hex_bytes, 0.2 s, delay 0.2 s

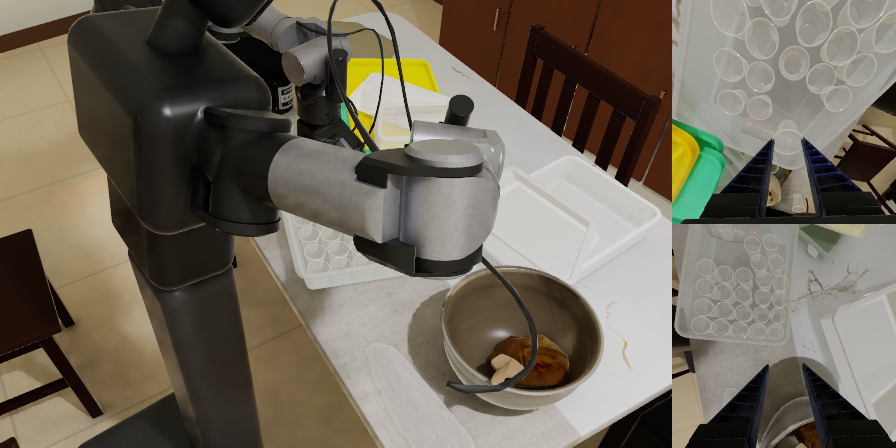R 163 812 821, -3 90 43, 94 -12 31, 49. L -44 881 1067, 0 100 0, -69 0 -72, 41. Camera 978, 0 70 72, 100 1 0

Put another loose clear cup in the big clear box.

8008008008008008008967FF808889800800800A0D
